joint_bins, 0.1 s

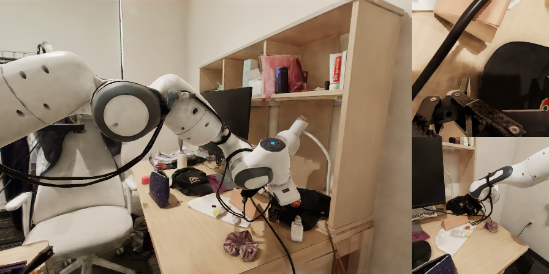R joints -12 62 9 -68 24 156 41, 860 -58 32, 48 22 -85, 79 30 53, 87. Camera 225 -489 418, 55 82 -14, 83 -56 2

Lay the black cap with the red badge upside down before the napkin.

128 129 128 129 128 128 128 254
